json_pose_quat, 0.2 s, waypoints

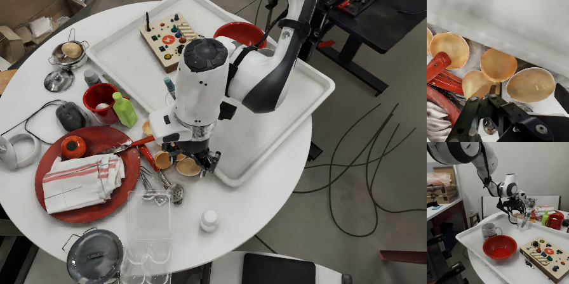R 789 153 26, 22 3 -97, -40 91 -6, 75. Camera 920 393 684, -31 -34 -89, -75 66 0
{"arm": {"position": [0.789, 0.153, 0.026], "rotation": [0.112, -0.209, 0.971, -0.009], "gripper": 0.075}}

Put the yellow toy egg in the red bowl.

{"arm": {"position": [0.790, 0.154, 0.024], "rotation": [0.120, -0.220, 0.968, -0.003], "gripper": 0.033}}
